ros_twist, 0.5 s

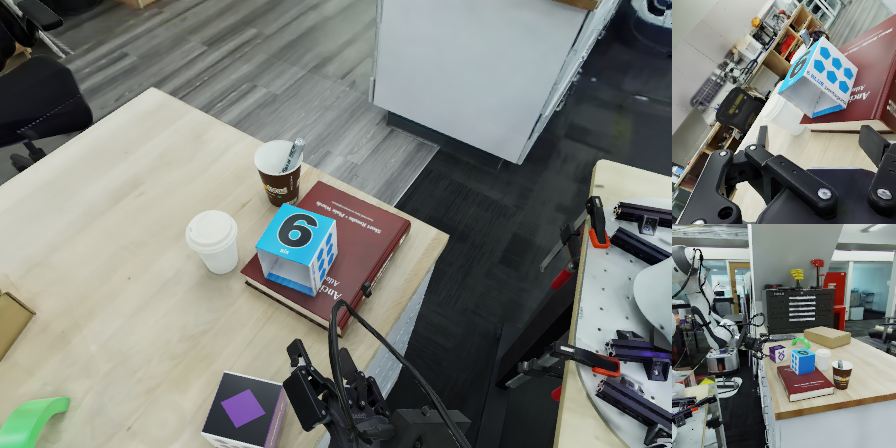R 483 326 118, 74 -67 -10, -48 -42 -77, 88. Camera 375 510 659, 24 -55 -80, -91 -40 0

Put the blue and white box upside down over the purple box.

twist: {linear: {x: -0.035, y: 0.046, z: -0.017}, angular: {x: -0.39, y: 0.28, z: 0.55}}
gripper: {position: 0.088}
